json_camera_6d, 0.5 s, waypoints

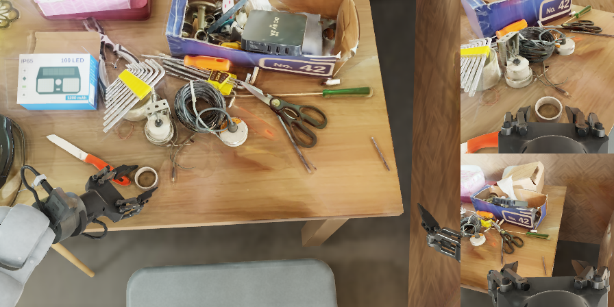R 336 69 882, -25 -56 79, 95 -29 10, 89. L -167 49 1092, 56 -31 77, 68 70 -22, 59. Camera 1077, 0 -30 -96
{"right": {"position": [0.336, 0.069, 0.882], "rotation": [-0.178, -0.777, -0.604, 0.951, -0.294, 0.098], "gripper": 0.089}, "left": {"position": [-0.167, 0.049, 1.092], "rotation": [0.474, -0.642, -0.602, 0.678, 0.703, -0.216], "gripper": 0.059}}

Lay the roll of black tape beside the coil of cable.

{"right": {"position": [0.336, 0.069, 0.882], "rotation": [-0.178, -0.777, -0.604, 0.951, -0.294, 0.098], "gripper": 0.089}, "left": {"position": [-0.164, 0.048, 1.089], "rotation": [0.472, -0.641, -0.605, 0.678, 0.703, -0.215], "gripper": 0.028}}
